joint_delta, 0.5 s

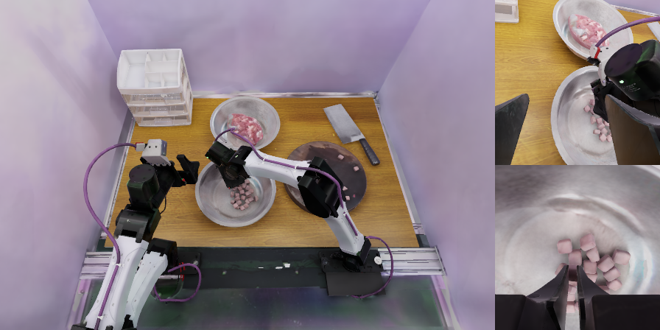R joints 57 128 103 -45 12 28, 278 94 47, 35 18 -92, 46 -89 0, 9. L joints -11 30 36 -19 4 -17, 251 236 247, 94 -25 -25, -17 -94 30, 86. Camera -169 45 965, 50 -1 -87, -1 -100 0

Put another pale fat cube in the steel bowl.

R512509522513530517491
